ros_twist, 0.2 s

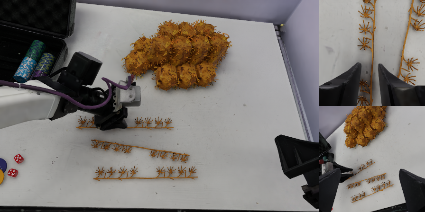R 135 -297 310, 95 -9 -31, -27 -76 -59, 91. L 318 -8 48, 2 -81 -59, -100 -4 3, 29. Camera 3 1 717, 47 -14 -87, -5 -99 13

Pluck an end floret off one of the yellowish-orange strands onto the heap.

right_twist: {linear: {x: 0.000, y: 0.000, z: 0.000}, angular: {x: 0.00, y: 0.00, z: 0.00}}
right_gripper: {position: 0.091}
left_twist: {linear: {x: 0.004, y: -0.001, z: 0.004}, angular: {x: -0.01, y: -0.02, z: -0.02}}
left_gripper: {position: 0.028}
